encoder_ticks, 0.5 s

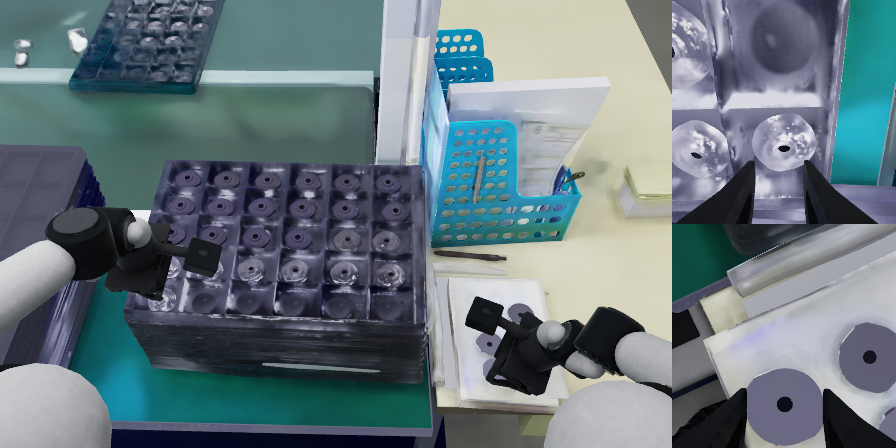R joints -29 59 -56 -94 19 21 -33, 409 -230 66, 17 38 -91, 91 -41 0, 39. L joints -30 61 -40 -111 -24 27 -70, 460 271 181, 9 -3 -100, -99 4 -9, 26. Camera -46 -13 949, 63 3 -77, 4 -100 -1
1718,2724,1408,982,2262,2284,1672,39,1711,2743,1594,789,1777,2356,1251,26

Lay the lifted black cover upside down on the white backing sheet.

1732,2700,1415,1017,2248,2266,1669,35,1731,2718,1593,819,1757,2346,1266,25
